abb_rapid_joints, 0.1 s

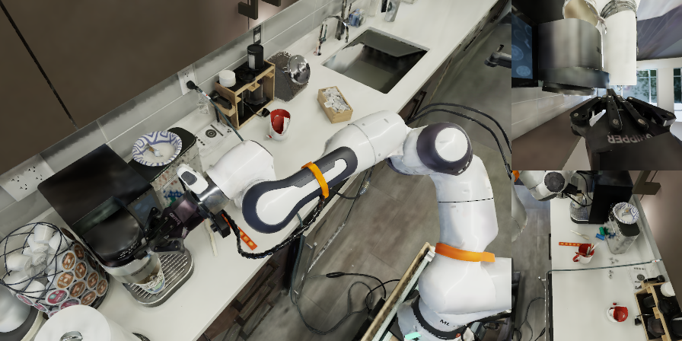R joints -39 55 90 -113 -7 168 -54, 568 491 349, 16 92 -35, -98 18 3, 4. Camera 187 525 999, 43 -44 -79, -72 -69 -1
MoveAbsJ [-39.3,55.0,90.3,-113.0,-6.9,167.9,-53.6], vmax, fine, tool0;
g_MoveTo 3.7;

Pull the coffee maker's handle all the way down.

MoveAbsJ [-50.2,52.7,97.2,-117.8,-6.7,163.7,-52.4], vmax, fine, tool0;
g_MoveTo 44.8;
